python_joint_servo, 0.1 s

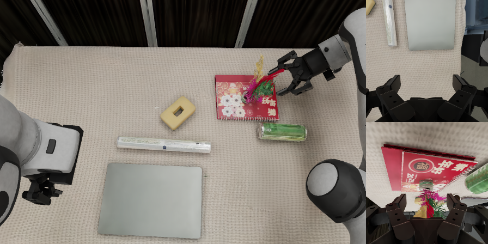R joints -23 81 23 -27 21 76 14, 697 -274 86, -26 75 -61, -95 -32 2, 66. L joints 1 -40 -1 -153 1 112 45, 330 256 303, -1 3 -100, -100 1 1, 85. Camera 241 -4 855, 36 3 -93, 7 -100 0
right.servo_j([-0.399, 1.418, 0.394, -0.465, 0.362, 1.329, 0.239])
right.gripper.move(0.066)
left.servo_j([0.014, -0.700, -0.014, -2.668, 0.018, 1.958, 0.794])
left.gripper.move(0.085)

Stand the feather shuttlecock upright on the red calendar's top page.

finish()
